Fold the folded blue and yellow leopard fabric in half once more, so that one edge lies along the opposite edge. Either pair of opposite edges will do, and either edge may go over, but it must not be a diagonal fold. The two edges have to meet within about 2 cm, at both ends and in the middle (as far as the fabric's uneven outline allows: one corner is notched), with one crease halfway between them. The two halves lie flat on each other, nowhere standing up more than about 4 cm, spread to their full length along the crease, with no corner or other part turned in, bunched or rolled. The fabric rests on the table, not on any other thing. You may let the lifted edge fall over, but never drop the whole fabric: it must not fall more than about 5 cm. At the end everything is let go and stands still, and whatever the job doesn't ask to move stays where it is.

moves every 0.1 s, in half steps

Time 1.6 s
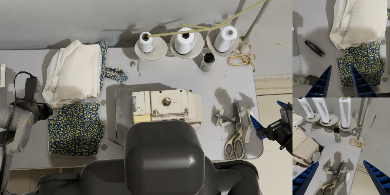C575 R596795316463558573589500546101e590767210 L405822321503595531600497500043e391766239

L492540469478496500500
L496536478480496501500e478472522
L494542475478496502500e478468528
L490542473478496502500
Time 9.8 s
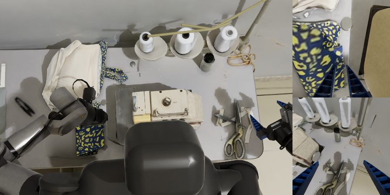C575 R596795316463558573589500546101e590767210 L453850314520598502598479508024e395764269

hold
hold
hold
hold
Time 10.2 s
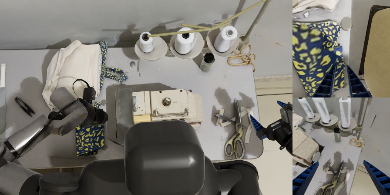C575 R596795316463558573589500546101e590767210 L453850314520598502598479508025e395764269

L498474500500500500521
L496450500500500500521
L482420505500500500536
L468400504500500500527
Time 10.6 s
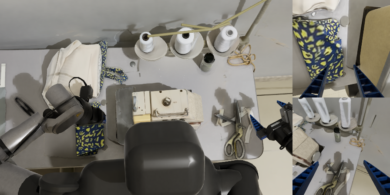C575 R596795316463558573589500546101e590767210 L451838313521598500597479508062e391758269

L452394504502500500540
L444396502504500500533
L464438503502500500520
L488482503502500500505
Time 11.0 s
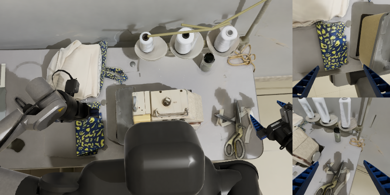C575 R596795316463558573589500546101e590767210 L443822313521598502597479508100e384746267

hold
hold
hold
hold
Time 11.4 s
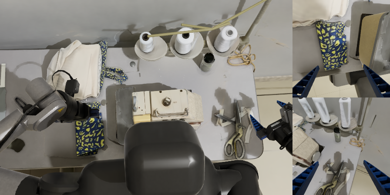C575 R596795316463558573589500546101e590767210 L443823313521598502597479508100e384746266

hold
hold
hold
hold
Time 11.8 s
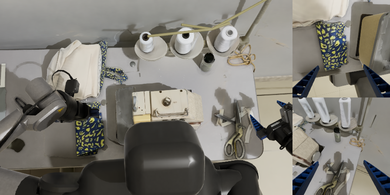C575 R596795316463558573589500546101e590767210 L443822313521598502597479508100e384746266

hold
hold
hold
hold
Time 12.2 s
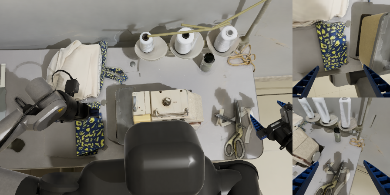C575 R596795316463558573589500546101e590767210 L443822313521598502597479508100e384746266

done
